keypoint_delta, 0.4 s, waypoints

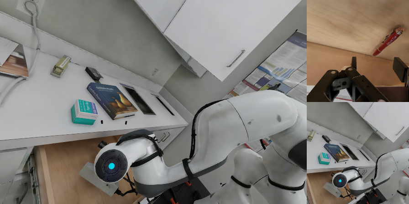R 112 460 465, 13 64 76, -99 0 17, 61. Camera 356, 22 29 93, 80 -60 0

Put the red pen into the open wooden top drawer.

R501507501497500499506501500
